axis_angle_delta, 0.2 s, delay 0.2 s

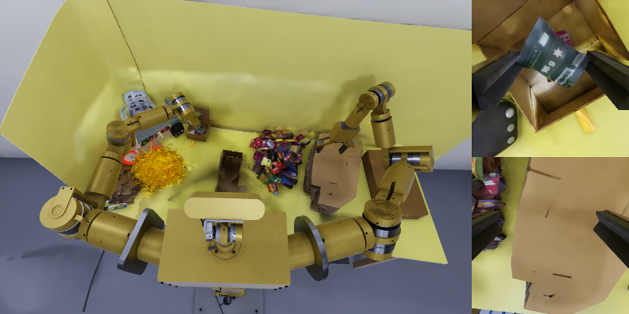R 442 -451 165, 4 3 -100, 1 -100 -3, 91. L 649 194 34, 29 -8 -95, -69 -71 -14, 67. Camera -174 -20 1198, 49 0 -87, 2 -100 1

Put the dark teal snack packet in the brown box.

left position: -0.2 0.0 -0.3; rotation: 0.77 0.63 -0.09 0.1; gripper: 8.2
